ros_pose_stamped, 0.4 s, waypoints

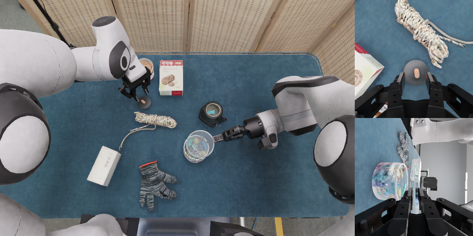R 373 -120 101, -37 91 -19, -7 17 98, 10. L 527 194 78, -18 -20 -96, -74 68 0, 36. Camera 154 1 858, 35 4 -94, 12 -99 0
right_pose: {position: {x: 0.3729, y: -0.1201, z: 0.1009}, orientation: {x: 0.148, y: -0.757, z: -0.625, w: 0.122}}
right_gripper: {position: 0.0096}
left_pose: {position: {x: 0.5271, y: 0.1940, z: 0.0783}, orientation: {x: 0.398, y: -0.907, z: 0.054, w: 0.124}}
left_gripper: {position: 0.0358}

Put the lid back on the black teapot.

right_pose: {position: {x: 0.3726, y: -0.1199, z: 0.1015}, orientation: {x: 0.148, y: -0.756, z: -0.626, w: 0.122}}
right_gripper: {position: 0.0000}
left_pose: {position: {x: 0.5252, y: 0.1937, z: 0.0775}, orientation: {x: 0.398, y: -0.907, z: 0.053, w: 0.124}}
left_gripper: {position: 0.0362}
